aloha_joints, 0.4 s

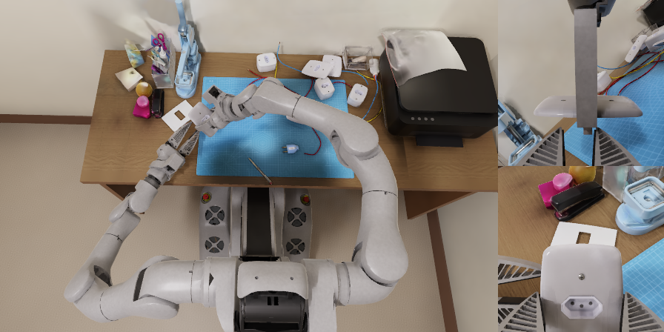R joints 0 -10 -94 -72 96 -49 -6, 577 201 111, 24 51 -83, 83 -55 -9, 84. L joints 109 55 9 -94 -9 -29 1, 547 248 97, 87 -48 -10, -44 -68 -58, 31. Camera -15 55 1252, 34 -1 -94, 1 -100 2
[1.898, 0.966, 0.162, -1.640, -0.159, -0.513, 0.011, 0.26, 0.001, -0.178, -1.639, -1.253, 1.681, -0.854, -0.106, 0.70]

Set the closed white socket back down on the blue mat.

[2.143, 1.056, 0.000, -1.745, -0.209, -0.555, 0.059, 0.27, 0.025, -0.234, -1.676, -1.319, 1.634, -0.874, -0.057, 0.65]
